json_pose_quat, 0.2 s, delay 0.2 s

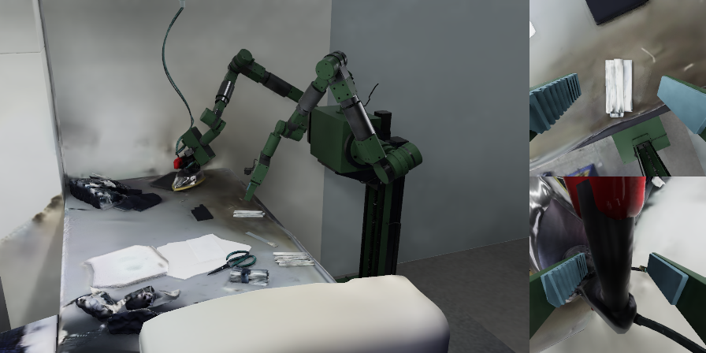R 571 -388 121, 43 -64 -64, 43 -48 77, 72. L 405 22 93, 37 -16 -91, -40 -92 0, 86. Camera 948 1674 793, -32 -88 -34, -94 34 0
{"right": {"position": [0.571, -0.388, 0.121], "rotation": [0.412, 0.852, 0.304, 0.107], "gripper": 0.072}, "left": {"position": [0.405, 0.022, 0.093], "rotation": [0.043, 0.958, -0.200, 0.202], "gripper": 0.086}}

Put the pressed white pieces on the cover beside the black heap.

{"right": {"position": [0.549, -0.335, 0.166], "rotation": [0.411, 0.851, 0.307, 0.108]}}
